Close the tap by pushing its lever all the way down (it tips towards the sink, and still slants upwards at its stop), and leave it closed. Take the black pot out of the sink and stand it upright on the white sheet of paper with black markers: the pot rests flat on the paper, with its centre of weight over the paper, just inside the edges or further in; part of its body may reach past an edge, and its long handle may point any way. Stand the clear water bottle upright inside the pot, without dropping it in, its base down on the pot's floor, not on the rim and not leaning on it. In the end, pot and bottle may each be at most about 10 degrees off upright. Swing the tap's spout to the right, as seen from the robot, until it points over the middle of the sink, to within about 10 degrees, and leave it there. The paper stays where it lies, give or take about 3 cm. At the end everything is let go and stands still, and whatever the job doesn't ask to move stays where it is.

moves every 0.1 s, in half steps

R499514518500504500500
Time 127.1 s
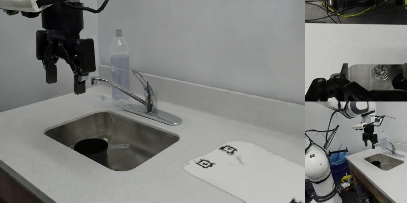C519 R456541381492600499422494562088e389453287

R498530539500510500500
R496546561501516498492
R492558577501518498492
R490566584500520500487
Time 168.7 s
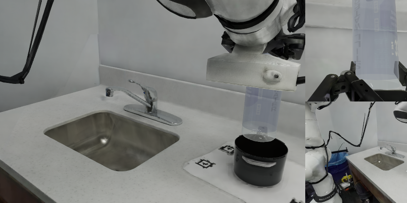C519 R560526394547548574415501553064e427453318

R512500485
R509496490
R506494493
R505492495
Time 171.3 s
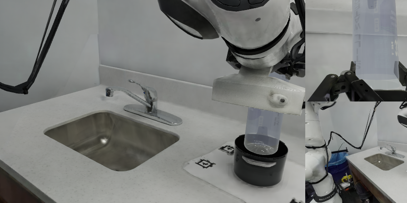C519 R562535393546547576415499552064e432455319

R495578497
R493560496
R493544496
R491532496
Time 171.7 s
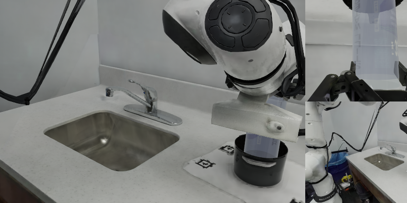C519 R563545392546548575415499552064e436457321

R490524497
R490520497
R490520497
R488520497
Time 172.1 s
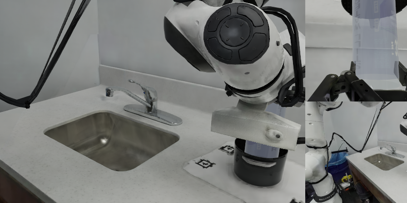C519 R563549392546548575415500553064e438458321

R488520497
R488518497
R488518499
R488518499
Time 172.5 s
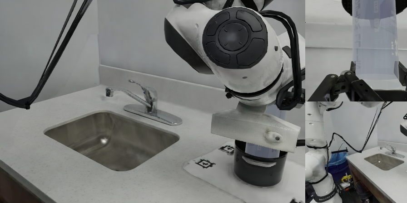C519 R563549392547547575415500553064e438458322

R486518498
R486518498
R486518498
R486518496
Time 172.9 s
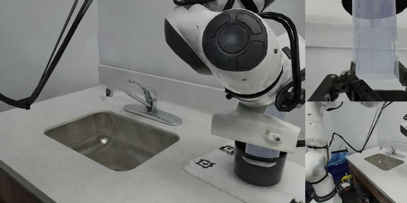C519 R563549392547546575415500553064e438458322

R486518496
R488516497
R488516497
R488516499
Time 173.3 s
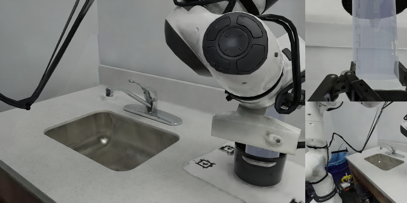C519 R563549392546546576415500552064e438458322

R488516497
R488512497497500503524
R488508497497500503524
R488506497497500503524
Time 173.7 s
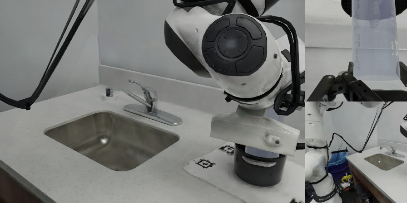C519 R562550392546546576415500552075e438458321

R490502497498500501517
R484486481498500501509
R476472465
R467458446
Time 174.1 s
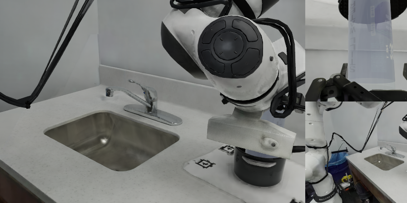C519 R560550391546547575415500552088e437458321

R461450434
R460450432
R460456438
R468466455
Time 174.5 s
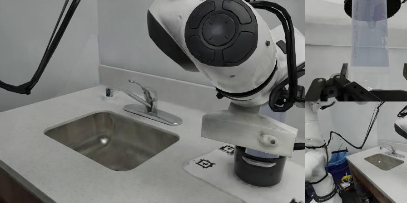C519 R556545383547546575415501552088e430454317

R473472462
R478476467
R481478468
R485478469
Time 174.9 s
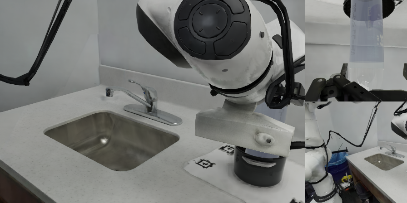C519 R553543380546546576414501552088e427453315

R487478470
R487478472
R487478472
R490480475
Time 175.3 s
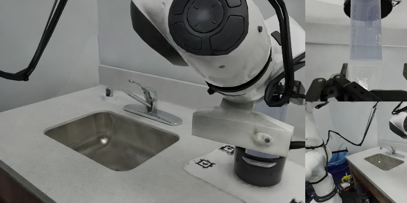C519 R552542378546546576414501552088e424452314

R493482478
R497484481
R498486483
R498488485
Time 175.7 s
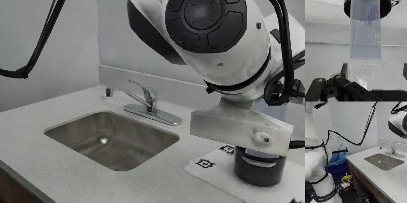C519 R551541377546546576414501552088e423452313

R500488485
R500488485
R499488487
R500490492
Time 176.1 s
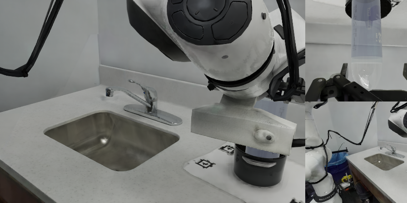C519 R551540376546547575415500552088e423452313

R499496498
hold
R499504504
R499504504
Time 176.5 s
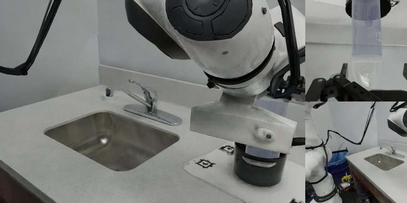C519 R551539375546547575415500552088e422451312

R501502502
hold
hold
hold
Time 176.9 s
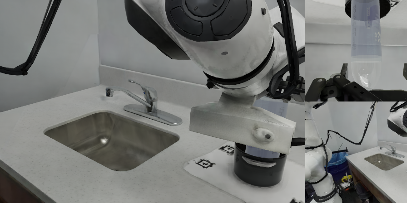C519 R551540375546547575415500552088e422451313

hold
hold
hold
hold
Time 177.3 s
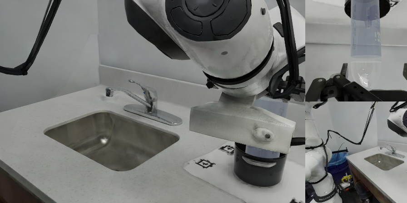C519 R551540375546547575415500552088e422451313

hold
hold
hold
hold
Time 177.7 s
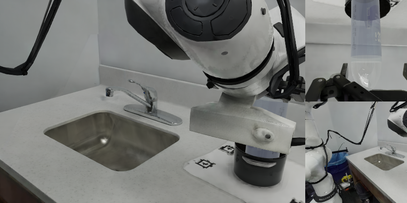C519 R551540375546547575415500552088e422451313

hold
hold
hold
hold
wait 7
done
